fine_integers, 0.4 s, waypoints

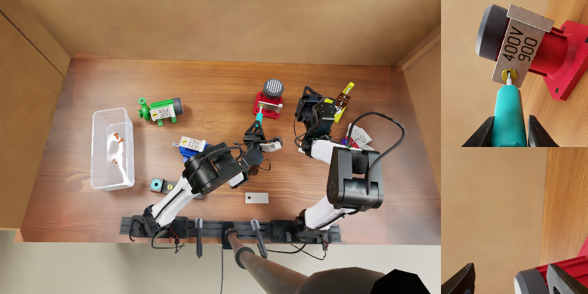R 477 -263 166, 97 4 -25, -25 5 -97, 53. L 379 -99 98, 98 -17 -3, -9 -34 -94, 21. Camera -37 23 930, 36 2 -93, 4 -100 -1
47670,-26333,16606,-13645,13860,-10126,5316,37924,-9859,9785,-14364,11909,-15675,2146

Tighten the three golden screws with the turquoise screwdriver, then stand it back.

47668,-26323,16618,-13640,13864,-10125,5396,38131,-10044,10146,-7033,15434,-9228,0
